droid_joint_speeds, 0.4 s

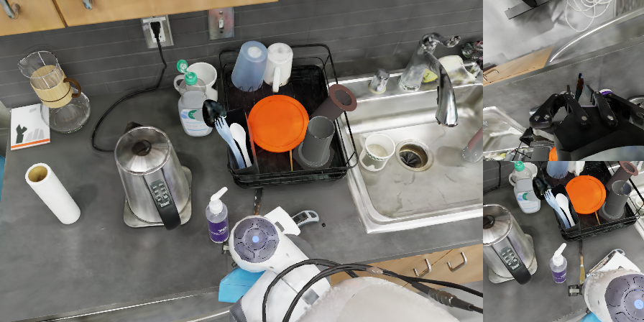R joints -7 -16 37 -163 -4 161 54, 367 166 40, 23 -8 -97, 35 94 0, 39. Camera 79 264 977, 49 -11 -86, -23 -97 0

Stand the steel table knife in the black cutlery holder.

[-0.17, 0.07, 0.19, 0.06, -0.23, 0.00, 0.26, 0.55]
